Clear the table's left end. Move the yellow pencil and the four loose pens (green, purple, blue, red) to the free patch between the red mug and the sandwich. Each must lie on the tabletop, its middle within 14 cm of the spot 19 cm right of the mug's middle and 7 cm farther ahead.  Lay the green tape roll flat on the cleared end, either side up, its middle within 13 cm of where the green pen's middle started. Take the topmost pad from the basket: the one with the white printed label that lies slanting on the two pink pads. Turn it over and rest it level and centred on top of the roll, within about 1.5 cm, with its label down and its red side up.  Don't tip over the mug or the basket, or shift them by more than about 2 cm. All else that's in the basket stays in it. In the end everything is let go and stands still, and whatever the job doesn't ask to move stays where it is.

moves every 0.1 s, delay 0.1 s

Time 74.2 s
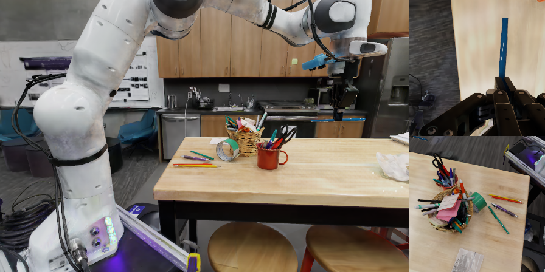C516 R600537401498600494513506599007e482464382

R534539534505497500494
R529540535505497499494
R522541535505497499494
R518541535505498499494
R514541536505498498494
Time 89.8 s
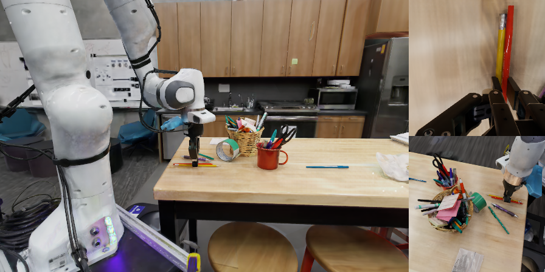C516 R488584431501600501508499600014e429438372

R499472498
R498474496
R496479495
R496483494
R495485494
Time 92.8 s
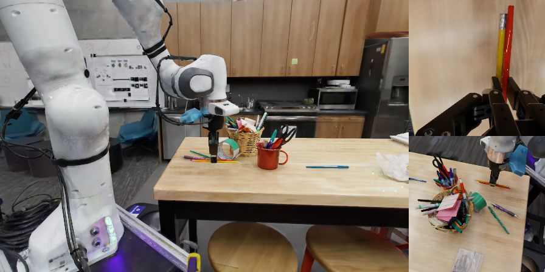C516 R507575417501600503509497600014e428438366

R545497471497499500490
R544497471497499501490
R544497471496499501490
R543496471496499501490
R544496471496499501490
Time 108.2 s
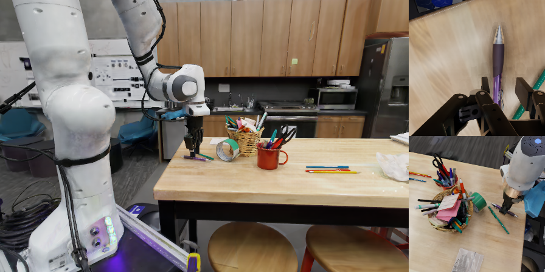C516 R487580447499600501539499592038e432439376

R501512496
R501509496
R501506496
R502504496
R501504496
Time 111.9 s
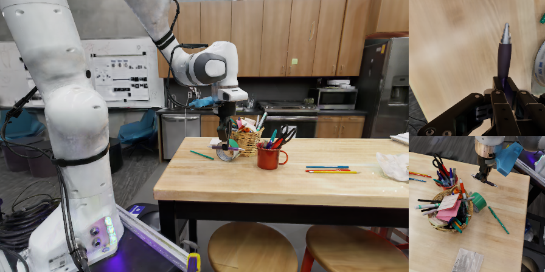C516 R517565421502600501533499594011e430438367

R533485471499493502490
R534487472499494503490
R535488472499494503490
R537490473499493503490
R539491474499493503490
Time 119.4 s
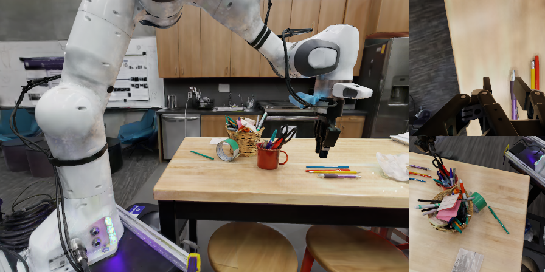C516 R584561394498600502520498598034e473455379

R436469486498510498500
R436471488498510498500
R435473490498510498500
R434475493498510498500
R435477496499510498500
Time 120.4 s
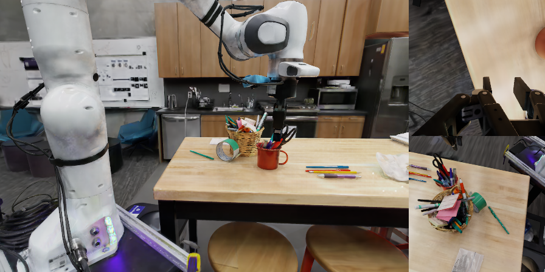C516 R549548395497600501538500593034e442439368

R440494513499510497500
R442497515499509497500
R444499516499509497500
R447502517499509497500
R449503518499509497500
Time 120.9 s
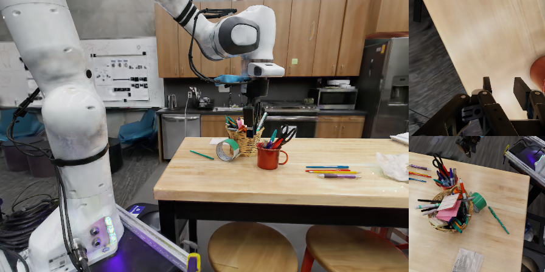C516 R532548404497600501546500589034e430438364

R451505519499508497500
R452506520499508497500
R454507522499509497500
R456508523499509497500
R458509525500510498500
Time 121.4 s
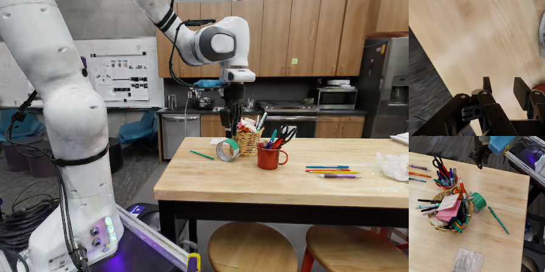C516 R518552415498600500552501586034e424437362

R460510526501510498500
R462511528501510498500
R464512528501510498500
R467513529500510498500
R470515530500510499500
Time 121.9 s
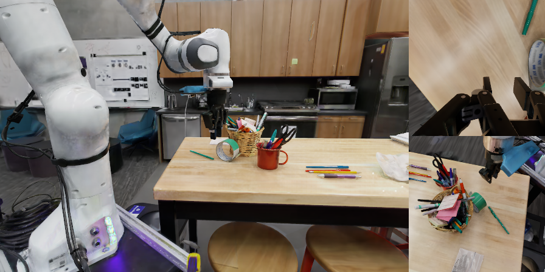C516 R506556428499600500558501581034e422437364

R473518532500510499500
R476520533500510499500
R479521535500510500500
R482521536500510500500
R489514525500508500500
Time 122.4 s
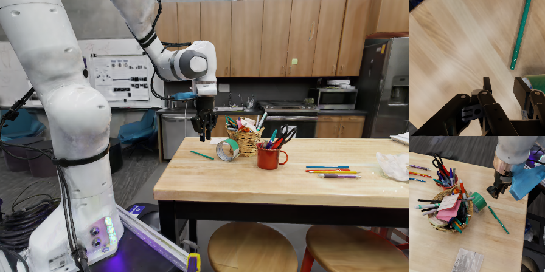C516 R497563441500600500565500576034e425438368

R492512524500508500500
R494511522500507500500
R494510522500507499500
R495507516500506499500
R496506513499506499500
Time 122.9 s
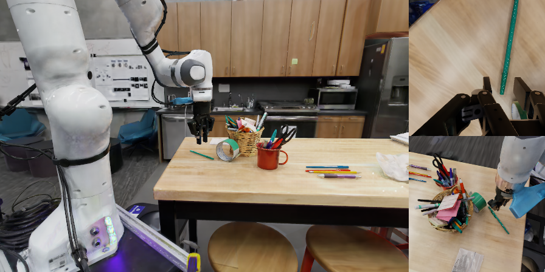C516 R494568450499600501568500573034e430438374

R498505510499505499500
R499504509499505499500
R499503508499504498500
R499503507499504498500
R499502506499504498500
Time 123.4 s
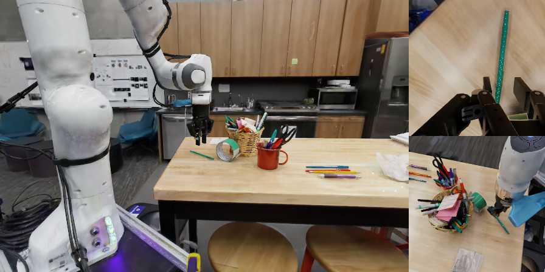C516 R493571456498600501571501570034e434439378

R499502506498504498500
R500502505498503498500
R500500502498503497500
R501499499498503497500
R501498497499502497500
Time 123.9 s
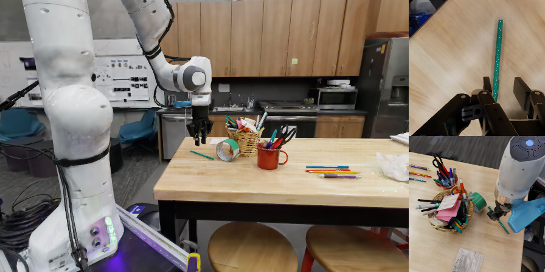C516 R493572459497600501572501569034e436440380

R501497496499502497500
R501497496499502497500
R500497496499502498500
R500497496
R500497496
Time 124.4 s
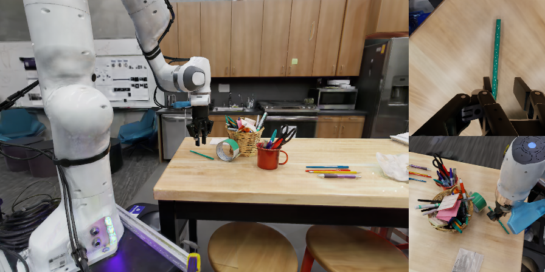C516 R493573460499600500573501568034e436440381

R500497495
R500497496
R499498496
R498499496
R498499497
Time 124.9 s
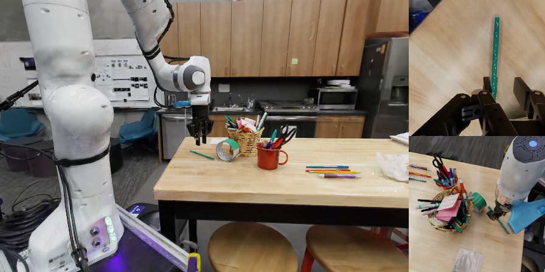C516 R493572459500600500574500568034e436440380

R498500498
hold
hold
hold
hold
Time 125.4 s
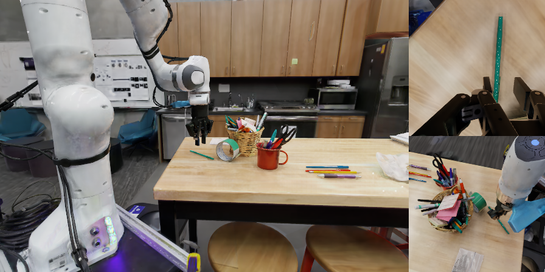C516 R493572458500600500574500568034e435440380

hold
R500510501
R500517501
R501523502
R502521503
R502522504
R503520505
R503519505
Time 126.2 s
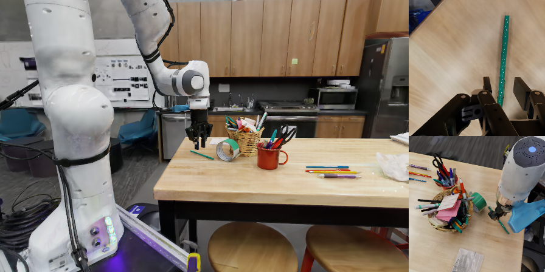C516 R492577458500600500573500568034e437441381

R503518505
R503517505
R502517505
R502517505
R502514505
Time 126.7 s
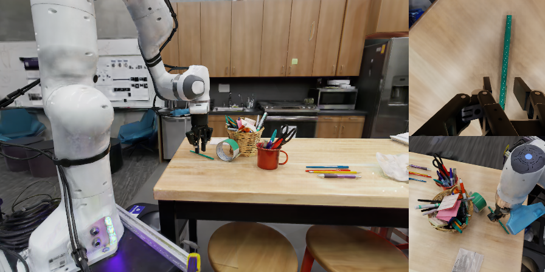C516 R492581458500600500573500568034e440442383

R502511505
R502509505
R503507505
R502506504
R502504503500500500466
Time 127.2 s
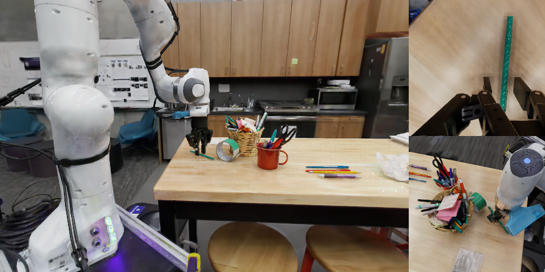C516 R492583458500600500573500568034e441442385

R502502503500500500466
R502500503500500500470
R502499502500500500479
R501499501500500500488
R500499500500500500494
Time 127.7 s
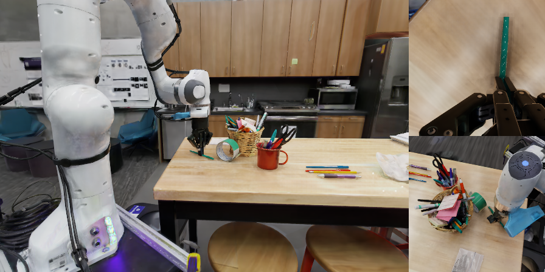C516 R493584459500600500573500568007e442443386

R499499499500500500494
R499499499500500500494
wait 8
R500487497
R501474496
R506468484499498500494
R509465473499496501494
R513470462499494502494
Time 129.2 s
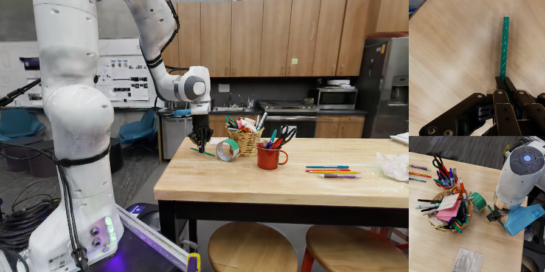C516 R494580458501600500573499568007e440442383

R514477454500493502494
R515483449500492502494
R514486448500491502494
R513487450500491502494
R513487451500491502494
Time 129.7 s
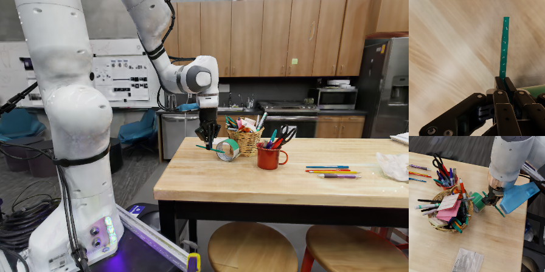C516 R502573444502600500569499573007e434439376

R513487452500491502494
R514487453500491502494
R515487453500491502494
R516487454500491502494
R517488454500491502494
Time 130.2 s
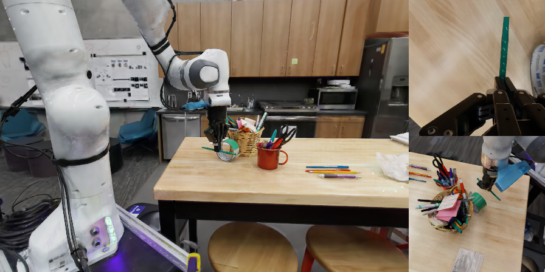C516 R510569428501600499562500578007e431438370

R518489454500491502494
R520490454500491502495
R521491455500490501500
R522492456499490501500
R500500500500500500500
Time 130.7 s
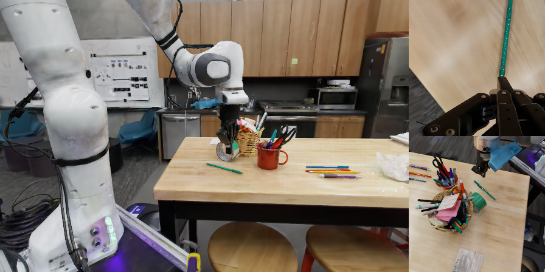C516 R518567415501600501557499582000e430438366

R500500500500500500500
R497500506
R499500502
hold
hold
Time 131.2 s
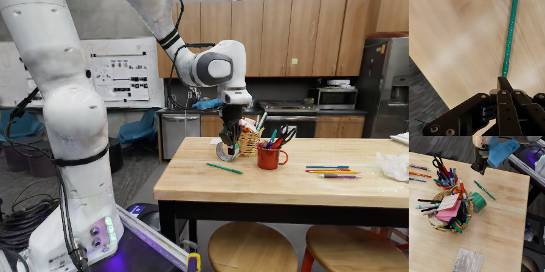C516 R520566412501600500555499583000e430438366

R500505504500501500534
R500508508500502501534
R500511512500503501530
R501510511500503501522
R503510512500502501514
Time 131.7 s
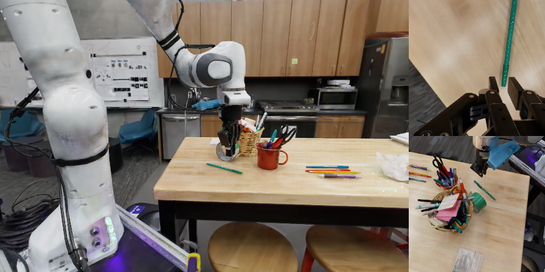C516 R519567413501600500557500582025e431438366

R504510512501502501505
R505510513501502500500
R504510514501503500500
R504510515501503501500
R504509514
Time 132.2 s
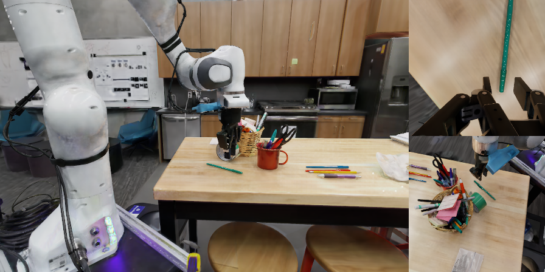C516 R519570415500600499558500581035e433438368

R504507512
R504505509
R504504508
R503503507
R503503506
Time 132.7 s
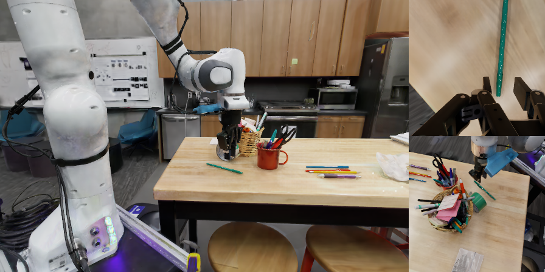C516 R519571417500600500559501580035e435438370

R502503504
R501502501
hold
hold
hold
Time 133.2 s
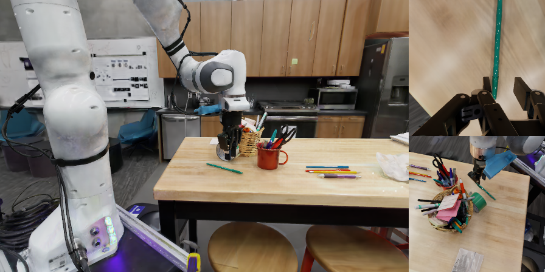C516 R520572418499600500560500580035e437439371

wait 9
R499508500
R499516500
R499522500
R499521499
R499522499
R499520500
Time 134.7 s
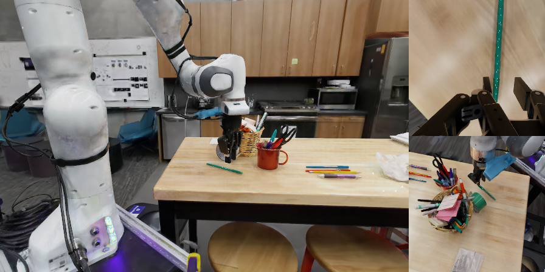C516 R520576418500600500560500580035e438439372

R499519500
R499517500
R499517500
R499516500
R499516500
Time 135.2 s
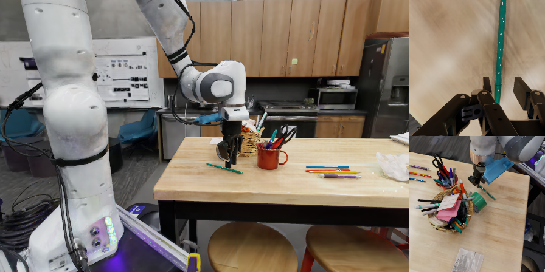C516 R520580418500600500560500580035e442440374

R498514500
R498511500
R498508500
R498507499
R498506499
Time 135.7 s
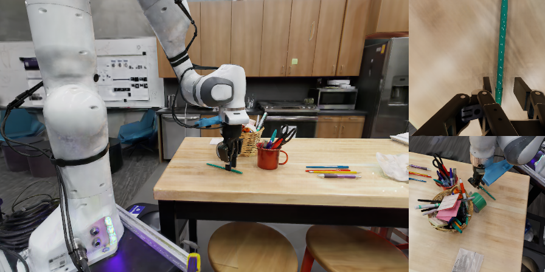C516 R520583418500600500560500580035e443440375

R498505499500500500466
R499504500500500500466
R499502500500499500469
R500501501500499500478
R500500501500500500487
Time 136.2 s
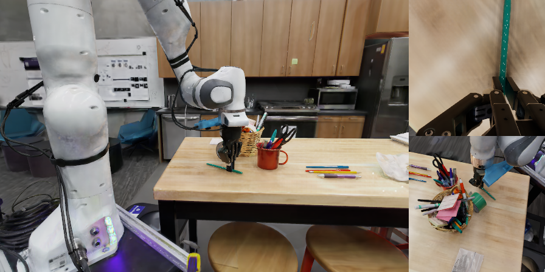C516 R520584418500600500560500580013e444441376

R500499501500500500491
R500499501500500500491
R500499501500500500491
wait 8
R502486498
R503474496
R510469485500498500491
R514469473499496501491
R520475463499493501491
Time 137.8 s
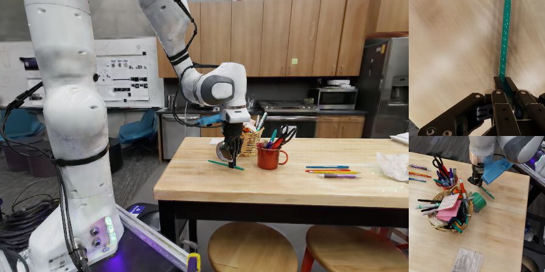C516 R522580418501600501559498580010e443440374

R523482457499492502491
R527487456498492502491
R528490457498492502491
R531492460498492502491
R533494463498491502491
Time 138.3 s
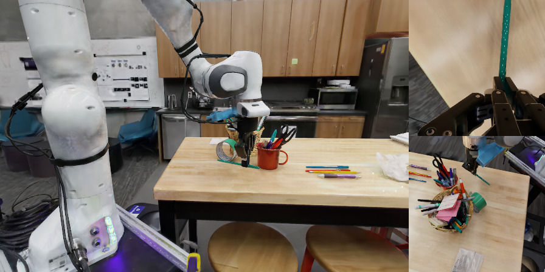C516 R531574406502600502553497585010e441439370

R536497466498491503491
R539499468498491503491
R542500471498492504491
R544501474498492504491
R546502478498492504491
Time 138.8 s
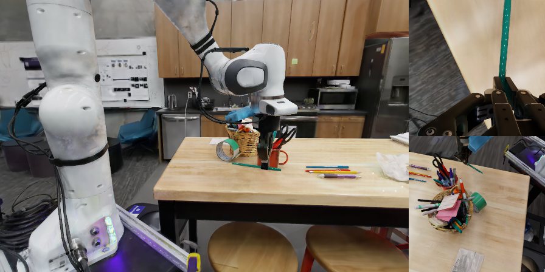C516 R545571393503600501543497590010e447441371

R548502482498492503491
R549503486499492503491
R550503489499492504491
R551504491499492504491
R552504493499492504491
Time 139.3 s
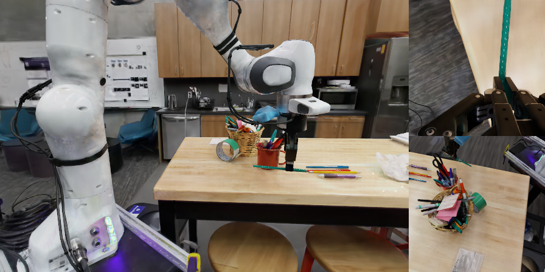C516 R560571388503600501535498594010e457445373

R552504495499492504491
R552504497499492504491
R553504500499492503491
R553504502499492503491
R552504504499492503491
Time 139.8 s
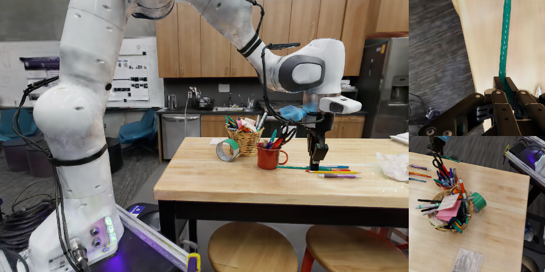C516 R578570388503600501526499596010e469452376

R552505505499492504491
R552505506500492504491
R553505507500492503491
R554505508500492503491
R553505508500492503491
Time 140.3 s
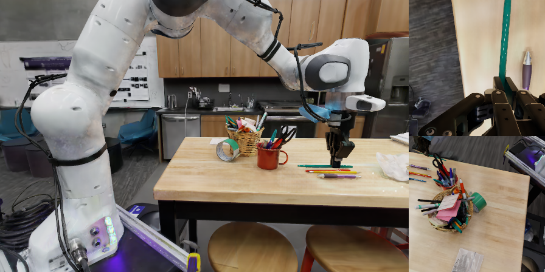C516 R595570391502600500516500599010e482462379

R548512507500493503491
R541518505500495503491
R530519502500497503491
R520522499501498503491
R512521497501499503491
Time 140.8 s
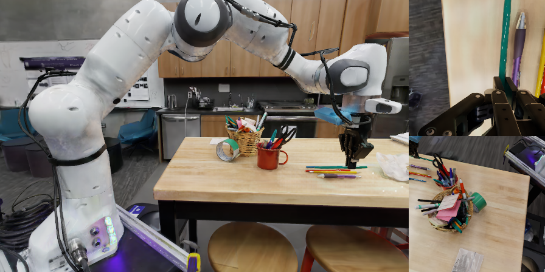C516 R611573395502600499508500600010e493478380

R507519496
R504516495
R503513496
R502512496
R502508495
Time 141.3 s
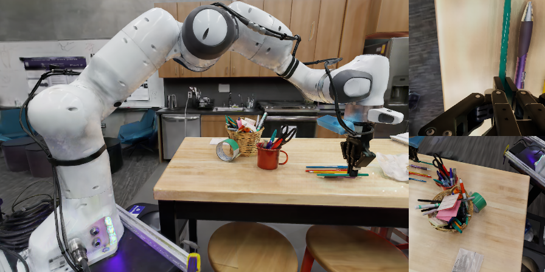C516 R613580395501600499508501600010e496483381

R502509495
R502510495
R502511495
R502509495501500501514
R503507496
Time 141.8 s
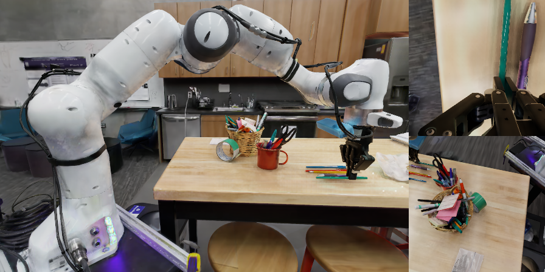C516 R613582395500600499508501600010e497485381

R504505496
R504503496501500500495
R504503496501500500490
R504503495501500500493
R504503495
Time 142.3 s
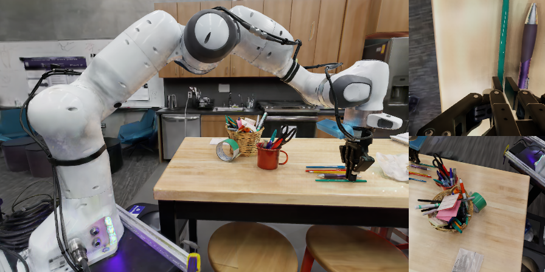C516 R612583395500600500508500600013e497485380

R503503496
R502502498
hold
hold
hold
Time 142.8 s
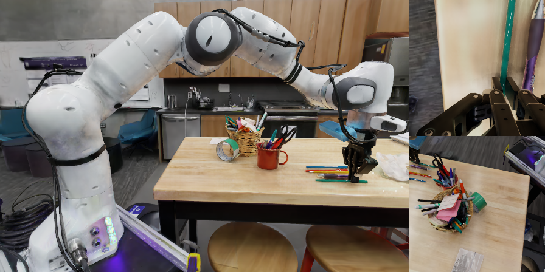C516 R614584394500600501508499600013e498486379

hold
R499499499499500500510
R499499499499500500510
R498499499499500500507
R498499499
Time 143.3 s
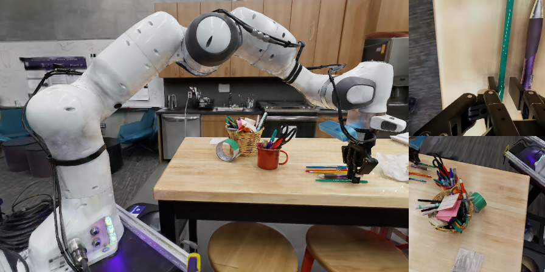C516 R614584394500600501508499600023e498487379

hold
hold
hold
hold
hold
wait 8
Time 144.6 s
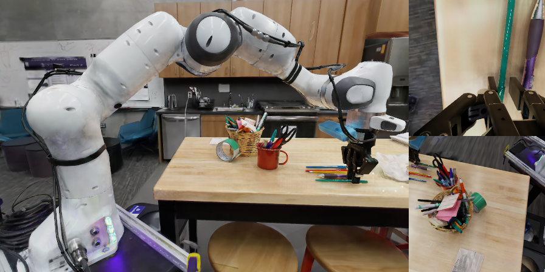C516 R613584394500600500507500600023e498486379

hold
hold
hold
hold
hold
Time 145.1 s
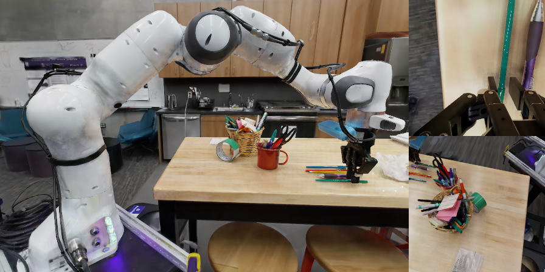C516 R613583394500600500507500600023e497485379

hold
R500488500
R497474500501499500500
R484470499504497499515
R469471498508495499515
R455479498511492499512
R445485500514490498500
